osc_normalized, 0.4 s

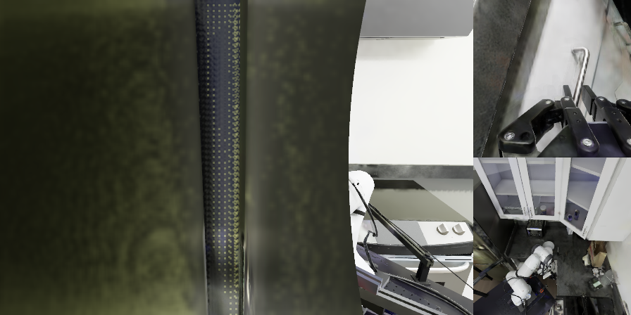R 382 -116 -127, 18 -82 -54, -66 31 -69, 22. Camera -346 808 785, 69 -64 -34, -68 -74 0

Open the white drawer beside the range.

[0.009, -0.007, 0.012, -0.001, -0.001, 0.004, 1.00]
